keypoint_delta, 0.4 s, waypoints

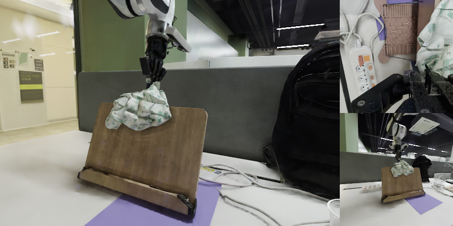R -64 4 679, -11 96 -25, -49 -27 -83, 10. Camera 315, 0 13 99, 100 -2 0

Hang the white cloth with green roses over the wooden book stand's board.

R519539526487496489498500505
